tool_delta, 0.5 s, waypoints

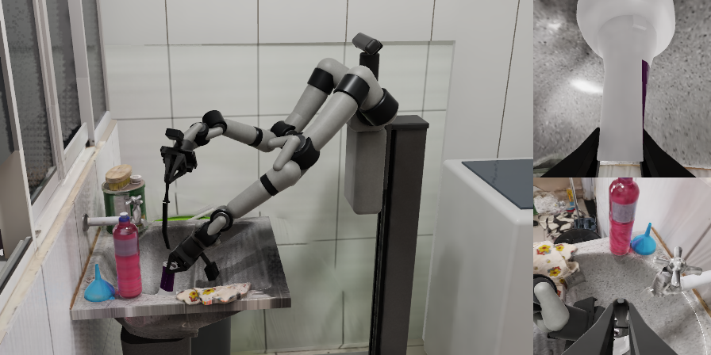R -275 582 1582, -25 48 -84, -97 -9 24, 11. L -277 844 1545, -66 73 17, -26 0 -97, 29. Camera 804, 0 34 94, 100 0 0

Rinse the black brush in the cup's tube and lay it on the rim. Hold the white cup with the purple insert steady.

R488505511498502509493 L500500500500500500494
